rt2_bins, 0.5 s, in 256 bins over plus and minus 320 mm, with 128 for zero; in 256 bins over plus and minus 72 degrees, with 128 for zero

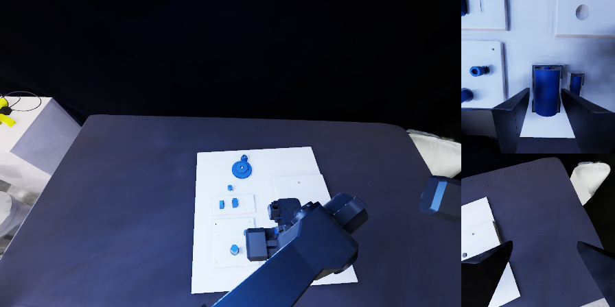R 307 -379 199, 50 -18 -85, -34 -94 0, 85. L 268 -98 37, 17 0 -99, 6 -100 1, 41. Camera 186 22 548, 55 2 -84, 1 -100 -1

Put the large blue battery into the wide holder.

0 128 128 128 128 128 128 0 128 132 140 128 127 128 29
